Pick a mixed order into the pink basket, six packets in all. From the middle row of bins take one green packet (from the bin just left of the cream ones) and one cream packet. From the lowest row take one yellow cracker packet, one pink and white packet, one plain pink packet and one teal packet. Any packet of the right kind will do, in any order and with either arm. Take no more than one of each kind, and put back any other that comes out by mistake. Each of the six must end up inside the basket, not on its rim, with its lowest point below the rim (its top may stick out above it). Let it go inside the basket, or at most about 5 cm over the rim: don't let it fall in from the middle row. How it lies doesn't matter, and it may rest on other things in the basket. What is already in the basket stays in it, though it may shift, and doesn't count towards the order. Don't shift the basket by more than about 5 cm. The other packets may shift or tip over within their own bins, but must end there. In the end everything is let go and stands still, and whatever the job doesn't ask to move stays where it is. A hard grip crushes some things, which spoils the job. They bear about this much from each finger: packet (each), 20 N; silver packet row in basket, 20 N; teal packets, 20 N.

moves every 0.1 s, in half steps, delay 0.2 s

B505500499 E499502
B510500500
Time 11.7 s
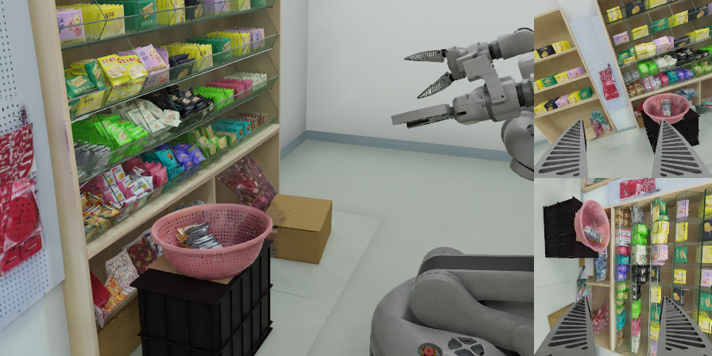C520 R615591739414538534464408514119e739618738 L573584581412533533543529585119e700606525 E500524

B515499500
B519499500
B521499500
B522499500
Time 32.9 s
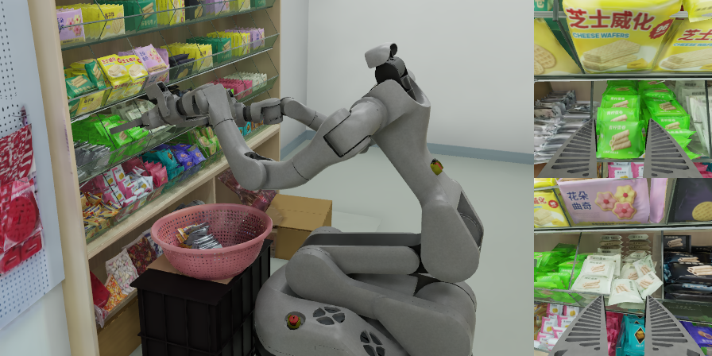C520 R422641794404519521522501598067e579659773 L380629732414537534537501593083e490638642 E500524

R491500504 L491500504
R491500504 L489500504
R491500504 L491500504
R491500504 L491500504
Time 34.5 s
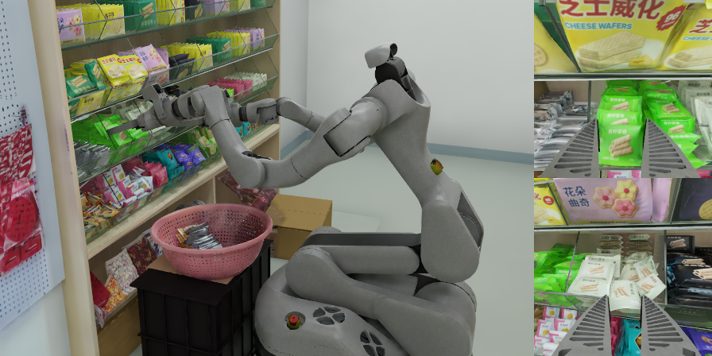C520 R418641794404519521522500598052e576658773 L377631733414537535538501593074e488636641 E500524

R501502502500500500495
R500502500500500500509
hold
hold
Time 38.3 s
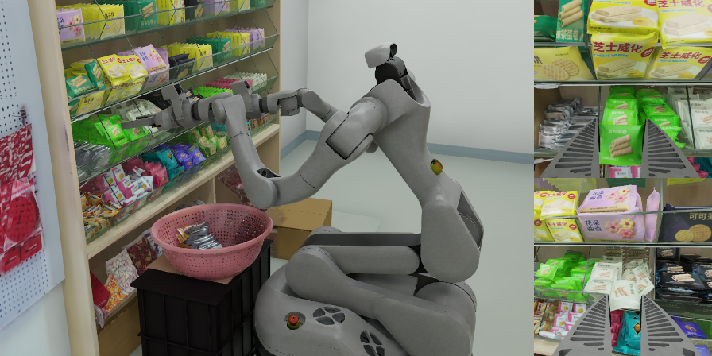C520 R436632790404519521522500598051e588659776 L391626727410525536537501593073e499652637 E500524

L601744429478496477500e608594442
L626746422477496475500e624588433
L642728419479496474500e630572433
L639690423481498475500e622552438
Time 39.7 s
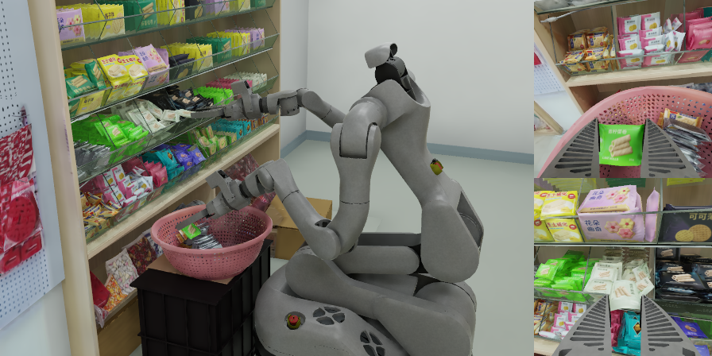C520 R436632790404519522522500598051e588659775 L433700701421556522535513593073e538677615 E500524

R535714346499484470500e553530470
R566734321496482467500e564530466
R593728312493482466500e568526464
R607696326494484468500e565520468
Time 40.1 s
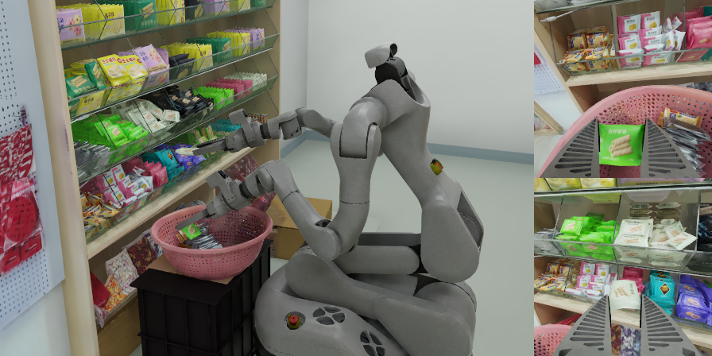C520 R440666764407535513513497599051e595663771 L433701701421557522535513593073e538677615 E500524

R601646360494486474500e554512474
R568584412494492485500e537506485
R531534464498498494500e519502494
R508508493
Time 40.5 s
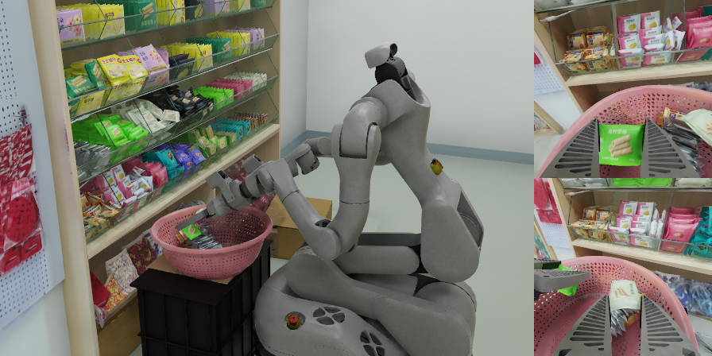C520 R459701732416554501501500600051e605667766 L433701701421557522536513593073e538677615 E500524

hold
R501504497
R501504497
R502504495
R501504497
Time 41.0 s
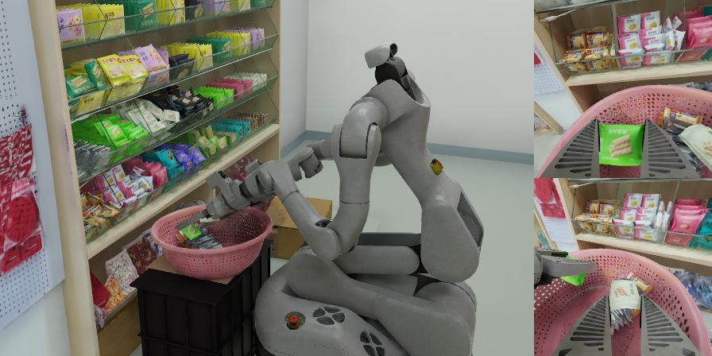C520 R461704730416555501501500600051e607667765 L433701701421557522536513593073e538677615 E500524

hold
hold
R501500497498500501516 L500498500500500500516
R501498497498500501516 L500498500500500500516
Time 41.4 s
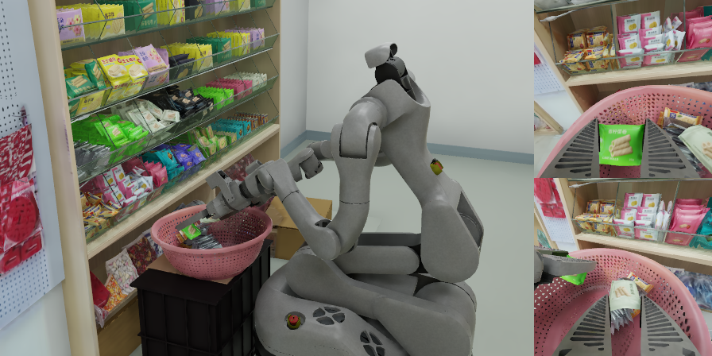C520 R462704730416555501501500600051e607667765 L433701701421557522535513593073e538677615 E500524

R500498500500500500509 L501498502500500500509
Le508502510
Le508502510
hold
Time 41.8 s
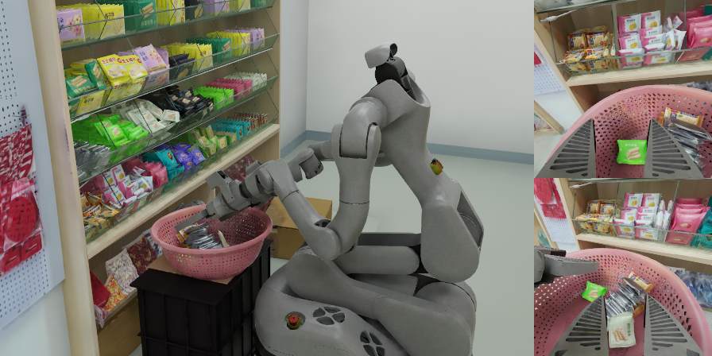C520 R462704729416555500501501600065e608667765 L433701701421557522535514593088e538677616 E500524

hold
R478488522503502503500e489502500
R427462577510508509500e457510494
R368426650517518517500e415516482
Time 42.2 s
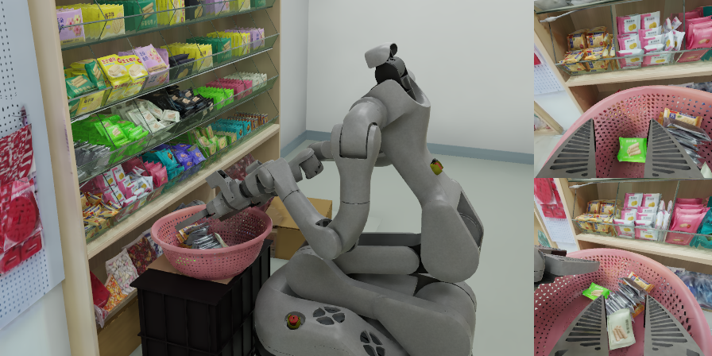C520 R461704730416555501501501600065e606667764 L433701701421557522536513593088e539677616 E500524

R339398705516526519500e379514473
R342386729510532515500e354502468
R365394722501534508500e341486464
R395414689490530502500e343468464
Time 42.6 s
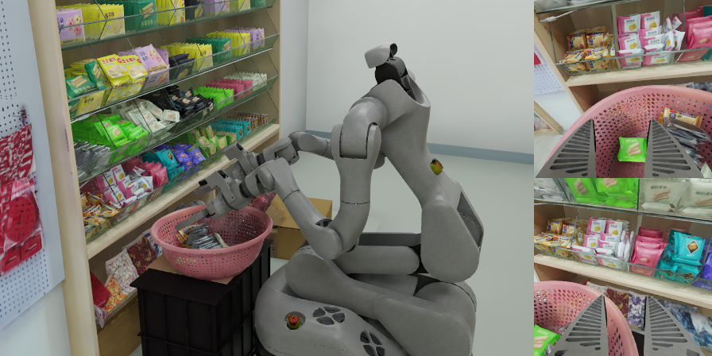C520 R436689764413545519516491598065e589669761 L433701701421557522535513593088e539677616 E500524

R423444636482522499500e363458464
R445472578481514497500e396458471
R465488531486506497500e434470481
R484492509493502499500e471486492
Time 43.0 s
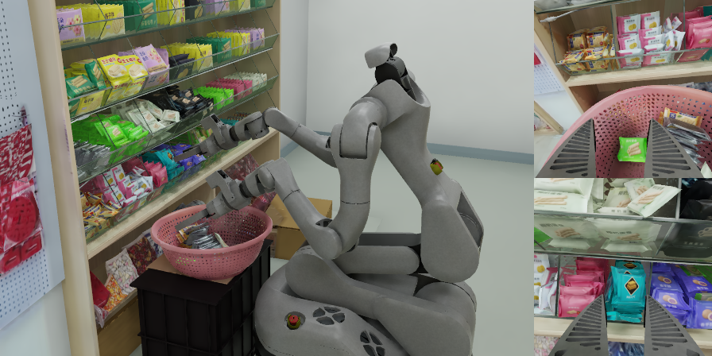C520 R418675800418546534536496593065e562664755 L433701701421557522535513593088e539677617 E500524

R494498502
R498500501
hold
hold
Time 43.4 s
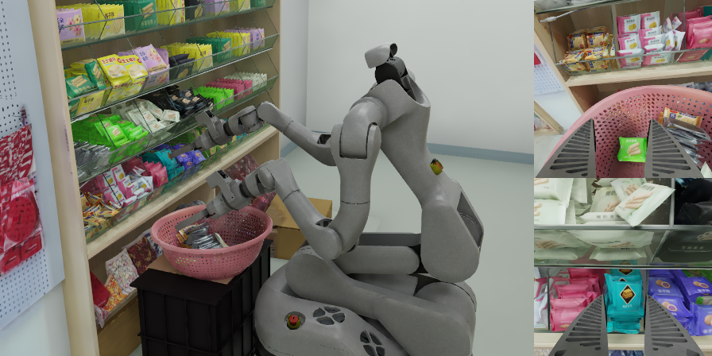C520 R414674803419548533538500593065e555661753 L433701701421557522535513593088e539677617 E500524

L494498507e495498504
L479498528503500501500e478496515
L456494556507502501500e457490528
L437484584512502504500e438482540
L422472600513504506500e424472552
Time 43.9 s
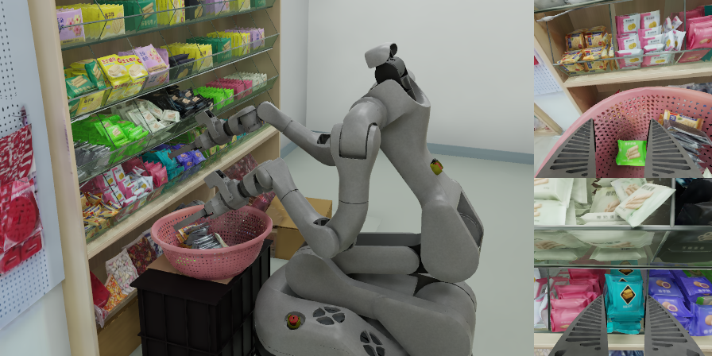C520 R414673803419548533538500593065e555661753 L430701704421557523536513593088e536676619 E500524

L410462609513504506500e414462558
L404450610514502507500e411452562
L402440606514502509500e412444561
L406434594513502510500e420438558
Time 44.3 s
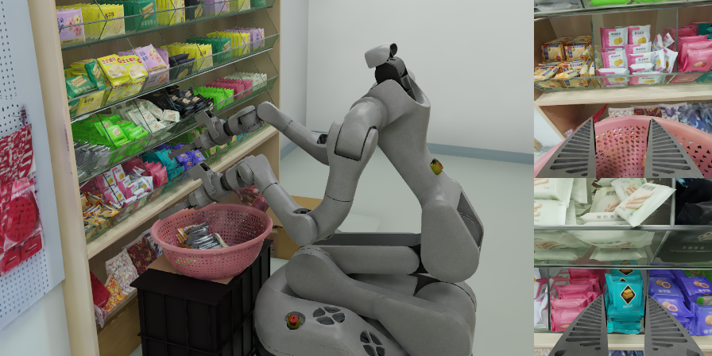C520 R414674803419548533538500593065e555661753 L415698723420553528537506593088e522671628 E500524

L415432579510500509500e430438552
L429436565508500510500e442442545
L445444550507500508500e457452532
L466464529504500505500e473468519
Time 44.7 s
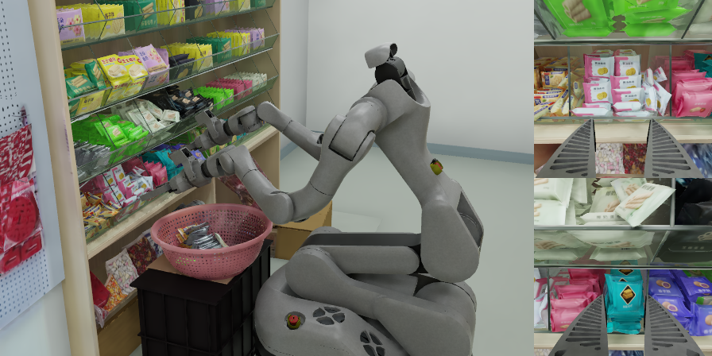C520 R414674803419548533538500593065e555661753 L398688740417546532537502593088e508660638 E500524

L486480514e488486509
L497492508
L500496504
L499496503
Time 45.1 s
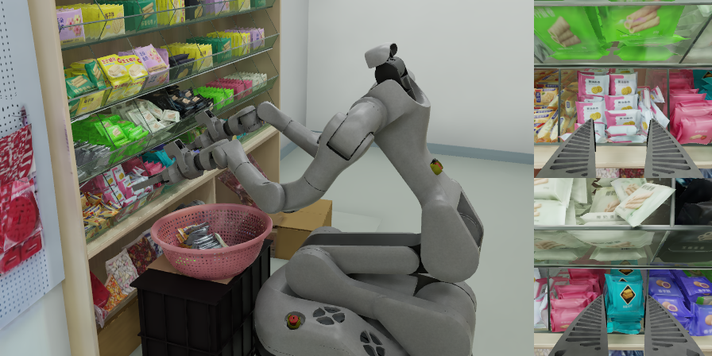C520 R414674803419548533538500593065e555661753 L392682745416543533537501593088e503655642 E500524

L499496503
L499496503
L499496503
hold
hold
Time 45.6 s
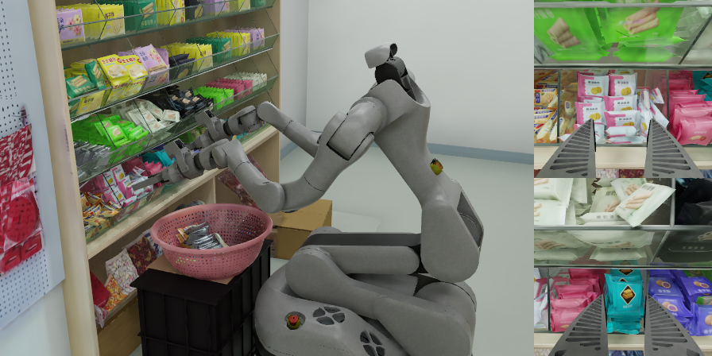C520 R414674803419548533538500593065e555661753 L392682745416543533537501593088e503654642 E500524

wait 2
R494504502 L491504504502500499495
R489506504 L483510507502500499495
R486504501 L483508507500500500495
R486502501 L483506505500500500495
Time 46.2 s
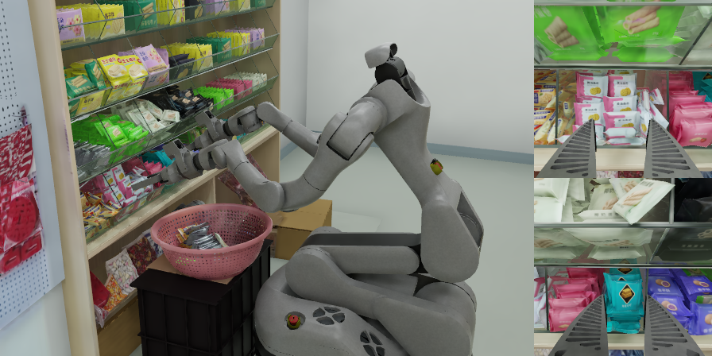C520 R414674803419549533538500592065e555660753 L391682746416543534538500593084e502654643 E500524

R486502501 L483504505500500500495
R486502501 L482504503
R487500499 L484502504
R489500500 L486502503
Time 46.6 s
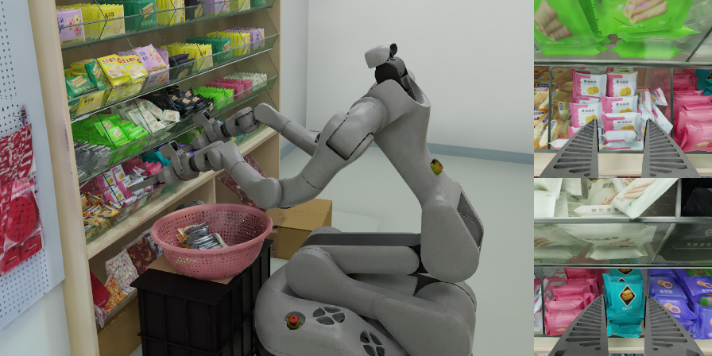C520 R412676804419549533538501592065e554659753 L388684747417543534538500593077e501651644 E500524

R489500500 L488502503
R489500500 L488502503
R489500500 L490502502
R489500500 L491502504
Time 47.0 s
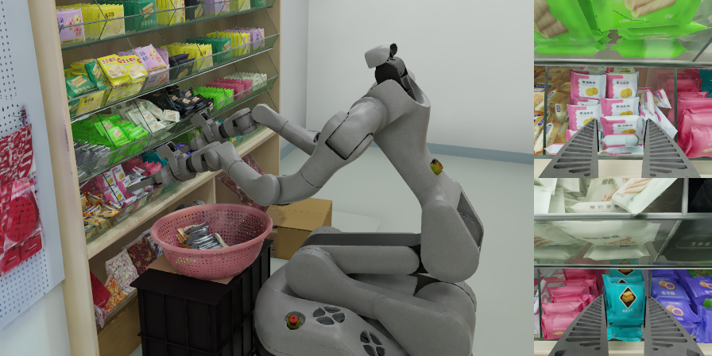C520 R410677805419549533538501592065e553659753 L385685748416543534538500593077e500650645 E500524

R491500499 L491502504
R493498499 L494500502
R493500499 L494500500
R489500500 L493502503
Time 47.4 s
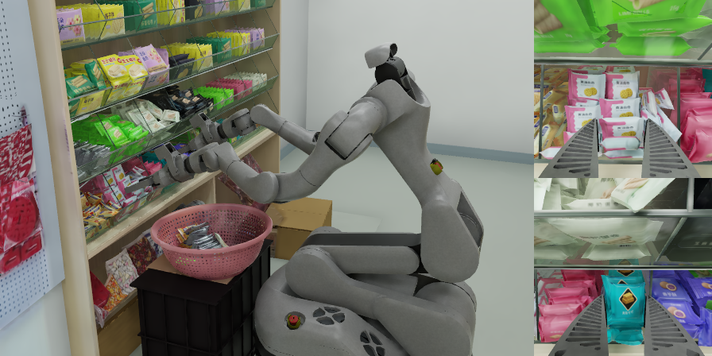C520 R409677805419549533538501592065e552658753 L384686748416543534537500593077e499648646 E500524

R489500500 L491502504
R489500500 L491500504
R489500500 L493500503
R490500502 L493502503
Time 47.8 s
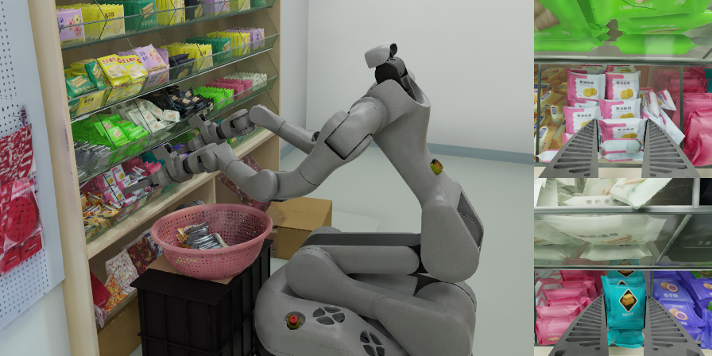C520 R408678806419549533538501592065e551657753 L382687749416543534537500593077e498647647 E500524

R489500500 L491502504
R489500500 L493502505
R494498500503500501495 L497498503498500501495
R496498500503500501495 L499498503498500501495e493492499
